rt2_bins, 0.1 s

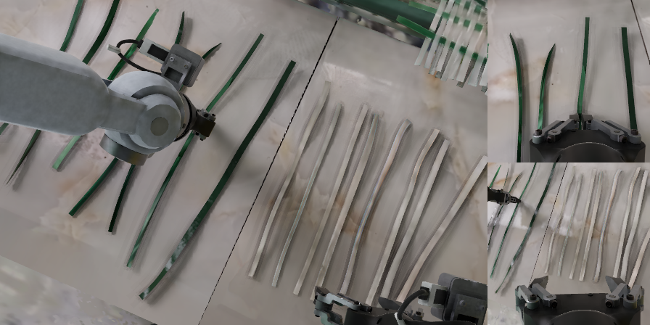R 282 -128 157, 29 34 -90, 23 -93 -28, 89. L 486 169 10, 38 -5 -92, -13 -99 0, 6. Camera 173 -28 956, 27 11 -96, 37 -93 0

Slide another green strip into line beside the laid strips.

0 128 128 128 128 128 128 2 128 128 128 128 128 128 255
